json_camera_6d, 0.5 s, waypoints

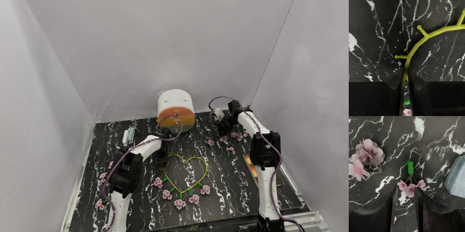R 294 102 1046, -40 38 84, 59 -59 55, 28. L -66 280 951, 1 59 81, 99 -10 6, 5. Camera 892, -3 -70 -72
{"right": {"position": [0.294, 0.102, 1.046], "rotation": [-0.700, -0.714, -0.015, 0.591, -0.591, 0.550], "gripper": 0.028}, "left": {"position": [-0.066, 0.280, 0.951], "rotation": [-0.114, -0.801, 0.587, 0.993, -0.099, 0.059], "gripper": 0.005}}

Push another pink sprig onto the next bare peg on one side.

{"right": {"position": [0.288, 0.103, 1.063], "rotation": [-0.709, -0.700, -0.086, 0.550, -0.626, 0.552], "gripper": 0.029}, "left": {"position": [-0.066, 0.280, 0.951], "rotation": [-0.114, -0.801, 0.587, 0.993, -0.099, 0.059], "gripper": 0.000}}
